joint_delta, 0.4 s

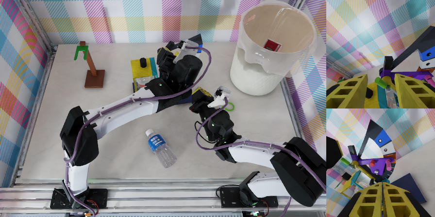R joints 39 76 21 55 26 41, 335 -131 213, 97 22 1, 17 -74 -65, 0. L joints -56 111 100 -9 -62 13, 414 -31 322, 97 15 -17, 4 -86 -50, 40. Camera -166 -6 948, 50 1 -87, -1 -100 -1

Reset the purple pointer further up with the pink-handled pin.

R464454466485432713500 L484583587470429515501
